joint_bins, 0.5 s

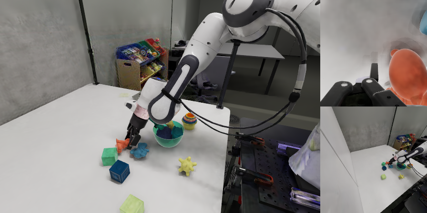R joints -34 65 28 -103 -23 177 -40, 679 -3 28, 34 29 -89, -63 78 1, 62. Camera 318 479 571, 33 -80 -50, -93 -38 0

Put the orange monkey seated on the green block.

129 129 128 128 128 128 128 183
